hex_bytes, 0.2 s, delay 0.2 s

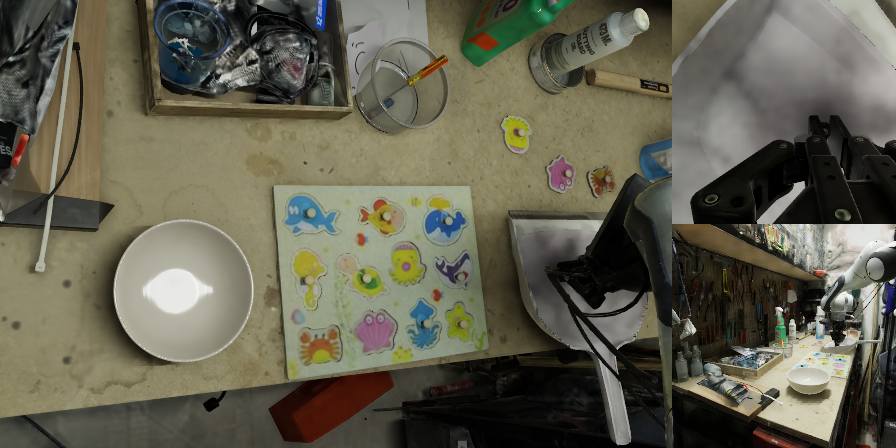R 763 699 92, 0 100 0, 64 0 76, 12. Camera 715, 47 87 16, 88 -48 0

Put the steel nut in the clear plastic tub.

9BA7EC714800800800FEF
